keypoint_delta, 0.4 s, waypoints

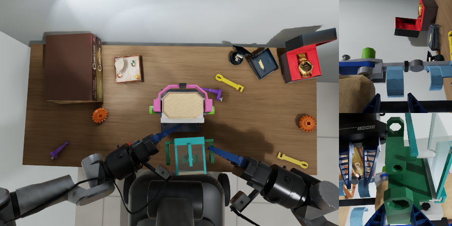R 94 622 -56, -89 6 45, -2 -100 9, 24. L -3 701 2, 86 -1 51, 0 100 1, 27. Camera 858, -4 100 6, 100 4 0

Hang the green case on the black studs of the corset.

R486483508503477512504504506 L500500500500495500501504500
